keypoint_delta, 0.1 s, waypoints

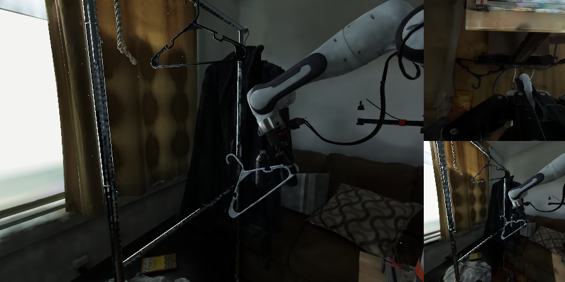R 304 253 732, 39 87 -30, -59 -2 -81, 6. Camera 838, 0 19 98, 100 1 0

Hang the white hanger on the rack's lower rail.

R487548457491503498498503509
